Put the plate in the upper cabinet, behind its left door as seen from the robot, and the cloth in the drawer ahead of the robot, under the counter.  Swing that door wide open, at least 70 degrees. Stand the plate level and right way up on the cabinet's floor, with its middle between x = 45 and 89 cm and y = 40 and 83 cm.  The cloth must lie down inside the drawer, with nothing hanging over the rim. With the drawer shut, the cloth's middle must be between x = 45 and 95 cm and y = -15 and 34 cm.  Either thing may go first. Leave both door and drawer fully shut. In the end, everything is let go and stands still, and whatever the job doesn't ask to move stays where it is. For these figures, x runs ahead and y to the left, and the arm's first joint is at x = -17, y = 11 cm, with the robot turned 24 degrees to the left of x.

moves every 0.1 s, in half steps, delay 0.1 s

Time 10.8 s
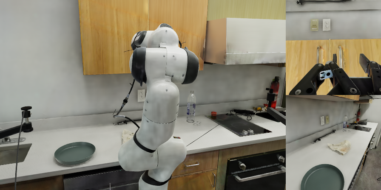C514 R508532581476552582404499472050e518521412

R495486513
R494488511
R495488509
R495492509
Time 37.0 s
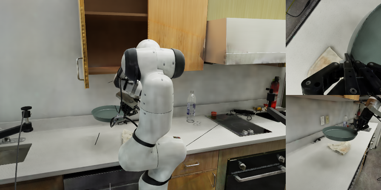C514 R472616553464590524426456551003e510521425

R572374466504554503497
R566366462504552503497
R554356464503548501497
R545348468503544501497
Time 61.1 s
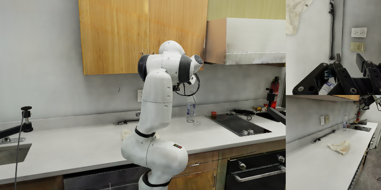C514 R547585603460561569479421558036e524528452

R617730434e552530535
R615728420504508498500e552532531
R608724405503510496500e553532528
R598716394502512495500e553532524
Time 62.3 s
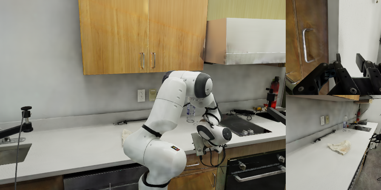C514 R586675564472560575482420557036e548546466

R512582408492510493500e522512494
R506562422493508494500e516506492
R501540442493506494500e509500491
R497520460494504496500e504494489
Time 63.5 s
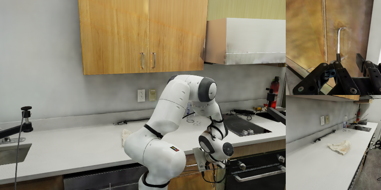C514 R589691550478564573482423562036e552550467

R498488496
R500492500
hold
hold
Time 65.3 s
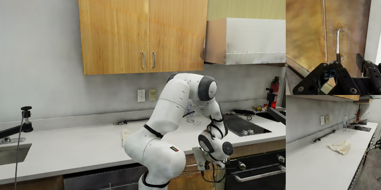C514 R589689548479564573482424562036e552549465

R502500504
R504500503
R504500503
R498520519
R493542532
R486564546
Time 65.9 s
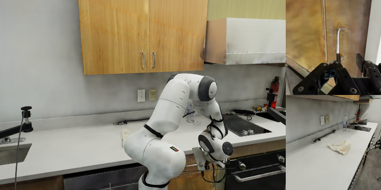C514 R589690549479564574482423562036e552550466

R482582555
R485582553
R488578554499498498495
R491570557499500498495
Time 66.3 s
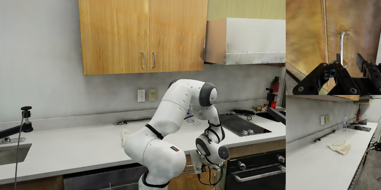C514 R585700556478564574483423561036e554557471

R496558553498500496493
R496548548
R500532533498500496469
R503518521498500496472
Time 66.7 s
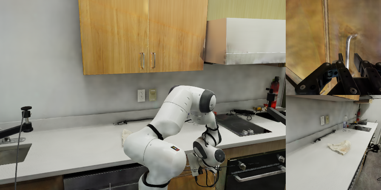C514 R583708563477564574483423561027e556565476

R505508511499502498474
R506504504499502498484
R509502487499502498491
R514502469499502498491
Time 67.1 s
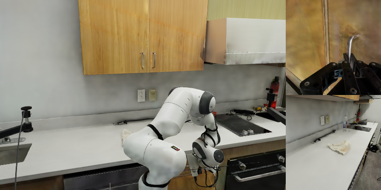C514 R583709564477564574482423561009e556567477

R523502441499502498491
R530502413
R534502398
R540502378
R544502367
R545502362
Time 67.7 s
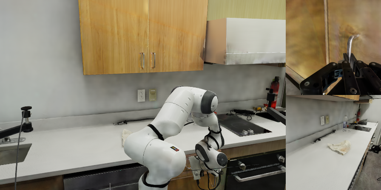C514 R586709557477562575482422560009e558565475

R546502359
R545500364495502498491
R541500375495502498491
R534500398495502498491
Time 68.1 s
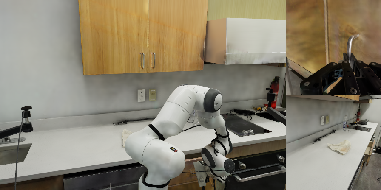C514 R590709543477562575482422560009e561562470

R529500411495500498491
R526500424495500498491
R525500431495500498491
R523500436495500498491
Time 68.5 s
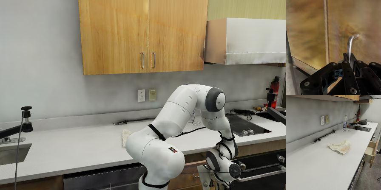C514 R592709534478562575483422560009e563561466

R520500444495500498491
R521500446495500498491
R521500446495500498491
R520500444495500498491
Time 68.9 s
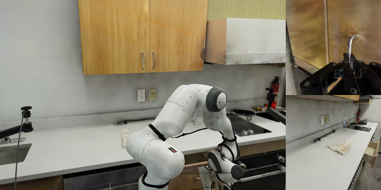C514 R593709531478562575483422560009e563560465

R521500441495500498491
R522500443495500498491
R520500449495500498491
R518500454495500498491
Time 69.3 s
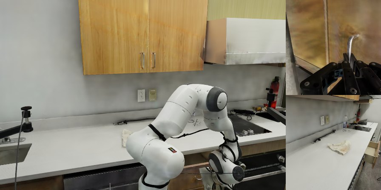C514 R594709529477562575483422560009e564560465

R516500459495500498491
R515500462495500498491
R515500462495500498491
R515500462495500498491
R515500462495500498491
R515500462495500498491
R508500479495500498519
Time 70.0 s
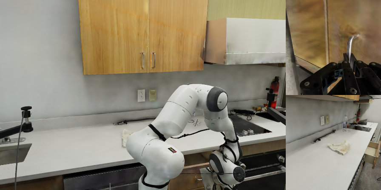C514 R594709528477562575483422560009e564560464

R502500495495500498519
R503498492495500498519
R501494493496500497511
R503476479
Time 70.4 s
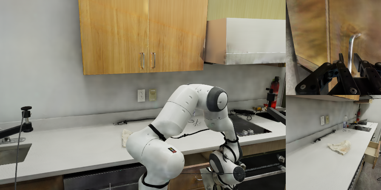C514 R595710527478563574482422561027e564560464

R507458463
R504422456496496495500
R495388447494492492500
R474356468490482483509
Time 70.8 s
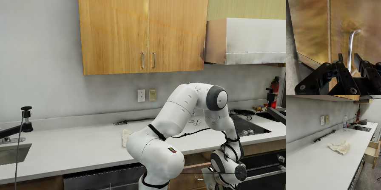C514 R597707525479564574480423561029e562557463

R455336488484476476509
R449370495485480483513
R435370508482478480505
R427374510481476478505
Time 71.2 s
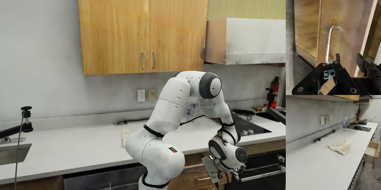C514 R596689525480569569466429562041e552543457

R417374517478470473505
R409370527479466470506
R404388530481468474508
R405410529482470475500
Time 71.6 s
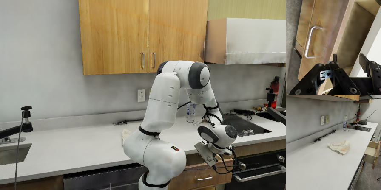C514 R588672532481578560447440560049e539533453

R414434520484474479500
R416454519483474483500
R418468523483474483500
R418474527483474483500
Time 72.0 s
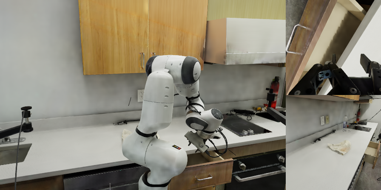C514 R576663540481584552432451555053e529528449

R416478533483474483505
R415478535486474484505
R418478541486474484505
R444480526490482487500
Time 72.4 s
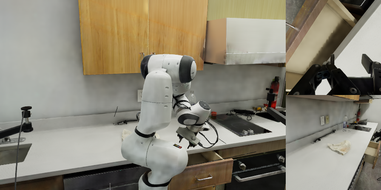C514 R563661547481588543421460547058e524527449

R446480532490482487500
R445482534490480487500
R436480543487476486500
R447484534490482489500
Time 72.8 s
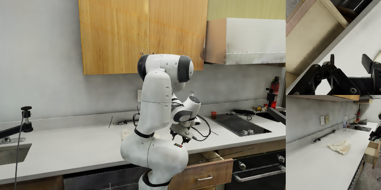C514 R554658553482591536414468539059e522527450

R443488538489482490505
R441492539488480488505
R434492547485476487500
R446496536487482491500
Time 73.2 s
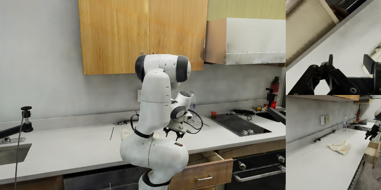C514 R545656560485594531408475530064e520528452

R445496539487480491500
R445496539484478490500
R437494545483476488500
R453496536485482492500
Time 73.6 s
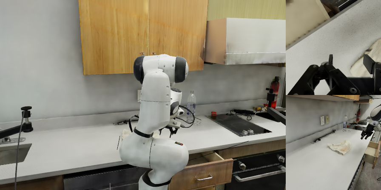C514 R535655566487596526404481520064e518529455

R452496538486482489505
R451496541483480488505
R442494547482478484500
R456496538485484487500
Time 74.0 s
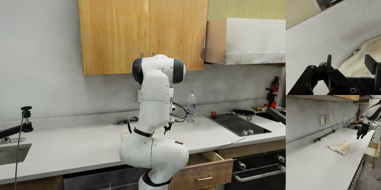C514 R526653573489597520401486510069e516531459

R455500541485482487500
R453506542484480485500
R448506549483478483500
R461506540487484486500
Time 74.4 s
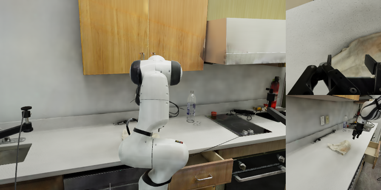C514 R517652579491599514400491499069e514534465

R458516542487486486500
R458524542485484487500
R453530546485482487500
R463526539486486489500
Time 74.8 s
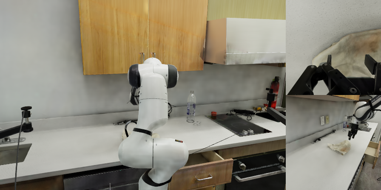C514 R508654586494599509401495490069e511539471

R466528536489488490500
R475526532489490490500
R478524528489492492500
R481520525491492491500
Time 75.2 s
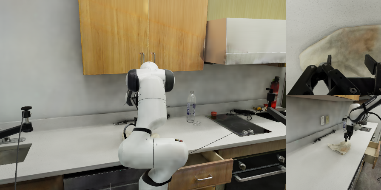C514 R500658591495600505402496483069e509545478

R485516520491492491500
R494510511492494493500
R498508510492496493500
R499506507494496492500
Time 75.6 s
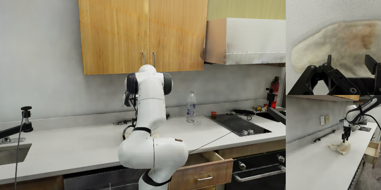C514 R496661594496600503402497480069e507549482

R499506507494494492500
R496508506494494492500
R496508506494494492500
R499508503494494492500
